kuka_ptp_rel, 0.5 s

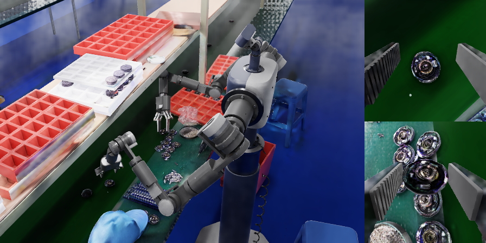R joints -52 86 81 -65 55 110 -57, 482 -78 70, -27 64 -72, 91 -7 -40, 51. L joints 51 76 -70 -92 -37 92 15, 583 345 66, 40 -35 -85, -66 -75 0, 63. Camera -258 1455 1289, 31 -76 -56, -93 -38 0

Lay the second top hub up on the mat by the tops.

R: PTP_REL {A1 -3.06, A2 -2.47, A3 -12.99, A4 -3.46, A5 16.33, A6 -2.56, A7 -22.38}
R: GRIP(36.3)
L: GRIP(65.0)
